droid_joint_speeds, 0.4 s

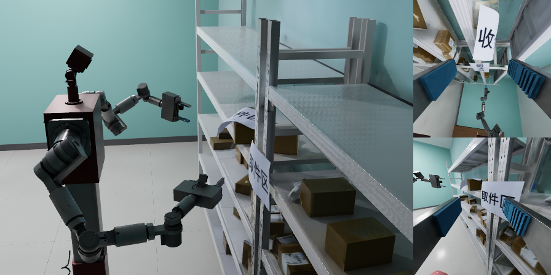R joints 131 -50 53 68 -38 48 -90, 489 -276 59, 53 85 0, 85 -53 0, 61. L joints -96 -41 58 -82 -116 77 -25, 462 522 70, 71 -69 -12, 9 -8 99, 74. Torso joints 375. Base. Head 0 34. Camera 288 -1755 768, 11 93 -34, 99 -12 0

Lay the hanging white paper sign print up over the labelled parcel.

[0.00, 0.00, 0.00, 0.00, 0.00, 0.00, 0.00, 0.19, 0.00, 0.00, 0.00, 0.00, 0.00, 0.00, 0.00, 0.00, 0.000, 0.048, -0.003, 0.000, 0.00, 0.00]
